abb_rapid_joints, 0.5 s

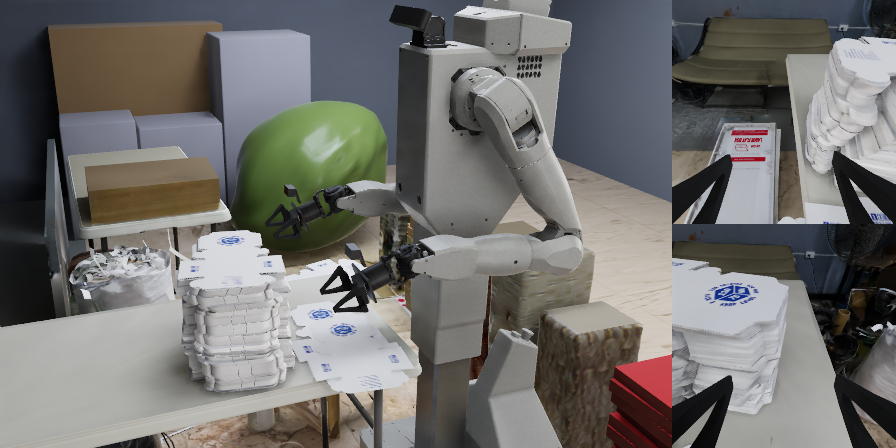R joints 30 -4 -3 126 -4 -25 0, 449 -254 260, 94 -1 -34, 0 -100 2, 89. L joints -31 3 3 -126 5 25 1, 447 242 259, 94 -2 -34, -1 -100 2, 89. Camera 969 1695 1009, -32 -88 -34, -94 35 0
T_ROB_R: MoveAbsJ [30.4,-4.2,-3.2,126.2,-4.2,-25.3,0.3], vmax, fine, tool0;
T_ROB_R: g_MoveTo 89.2;
T_ROB_L: MoveAbsJ [-30.9,3.4,2.9,-126.5,4.8,25.3,0.9], vmax, fine, tool0;
T_ROB_L: g_MoveTo 89.3;

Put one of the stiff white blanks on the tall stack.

T_ROB_R: MoveAbsJ [30.4,-4.3,-3.2,126.2,-4.2,-25.3,0.3], vmax, fine, tool0;
T_ROB_L: MoveAbsJ [-31.5,4.5,8.4,-124.9,15.3,28.9,9.6], vmax, fine, tool0;
